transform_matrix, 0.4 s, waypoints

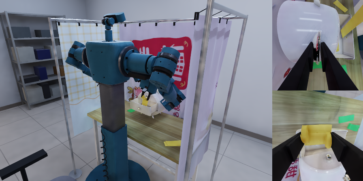R 297 -59 245, -7 24 -97, 0 97 24, 49. L 462 73 266, 0 -53 -85, -100 -1 1, 12. Camera -692 -782 750, 72 60 -34, 64 -77 0
right matrix: -0.997 0.004 -0.072 0.297 -0.014 0.970 0.242 -0.059 0.071 0.242 -0.968 0.245; gripper: 0.049
left matrix: 0.012 -1.000 -0.001 0.462 -0.847 -0.009 -0.531 0.073 0.531 0.007 -0.847 0.266; gripper: 0.012

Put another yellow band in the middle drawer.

right matrix: -0.998 0.008 -0.068 0.302 -0.008 0.972 0.234 -0.054 0.068 0.234 -0.970 0.226; gripper: 0.044
left matrix: 0.015 -1.000 0.004 0.465 -0.847 -0.015 -0.531 0.076 0.531 0.005 -0.847 0.266; gripper: 0.007
